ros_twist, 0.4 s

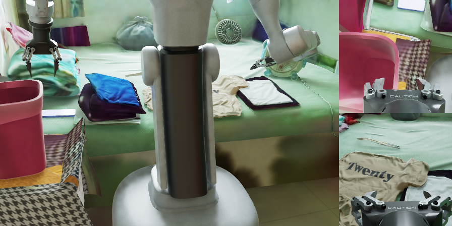R 291 -438 642, 75 32 -58, 38 -93 -3, 101. L -82 467 782, 22 14 -97, 21 -97 -9, 70. Camera -1239 250 1149, 90 -15 -42, -17 -99 0

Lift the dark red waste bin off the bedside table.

right_twist: {linear: {x: 0.000, y: 0.000, z: 0.000}, angular: {x: 0.00, y: 0.00, z: 0.00}}
right_gripper: {position: 0.101}
left_twist: {linear: {x: 0.026, y: 0.024, z: -0.106}, angular: {x: 0.05, y: -0.01, z: -0.03}}
left_gripper: {position: 0.052}
